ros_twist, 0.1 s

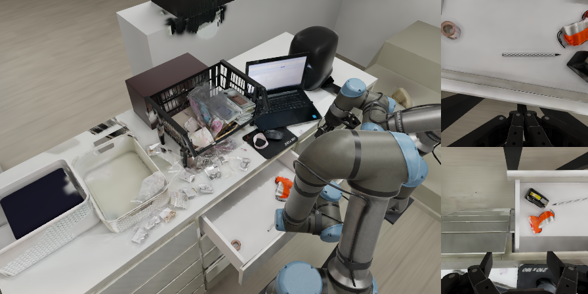R 345 -301 542, 14 0 -99, 0 100 0, 84. L 173 -2 344, 17 3 -98, 18 -98 0, 0. Camera -67 642 1538, 50 -42 -76, -65 -76 0

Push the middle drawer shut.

right_twist: {linear: {x: 0.000, y: 0.000, z: 0.000}, angular: {x: 0.00, y: 0.00, z: 0.00}}
right_gripper: {position: 0.084}
left_twist: {linear: {x: 0.095, y: 0.003, z: -0.003}, angular: {x: 0.04, y: -0.10, z: 0.00}}
left_gripper: {position: 0.000}
